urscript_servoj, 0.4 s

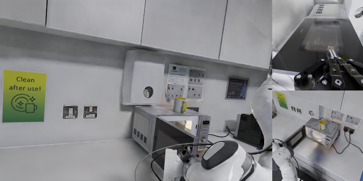R joints 31 21 46 -120 -83 77 -131, 389 398 163, 86 -48 -17, 16 -7 98, 0. Camera -123 937 480, 87 -49 -9, -48 -87 11
servoj([0.5447, 0.3660, 0.8027, -2.0977, -1.4465, 1.3404, -2.2897])
rq_move(255)

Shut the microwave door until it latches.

servoj([0.4320, 0.1100, 0.8123, -2.3649, -1.3838, 1.5442, -2.2372])
